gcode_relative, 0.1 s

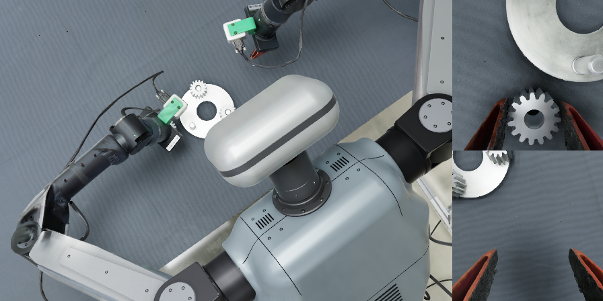R 392 -183 116, 12 32 -94, 94 -34 1, 60. L 360 88 22, 8 -33 -94, -97 -23 0, 42. Camera 53 138 1361, 13 -10 -99, -59 -81 0

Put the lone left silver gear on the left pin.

T1 G91 G1 X0.0 Y0.0 Z0.0 A0.0 B0.0 C0.0 S61.3
T2 G91 G1 X-1.3 Y-0.5 Z10.2 A0.0 B0.0 C0.0 S27.7
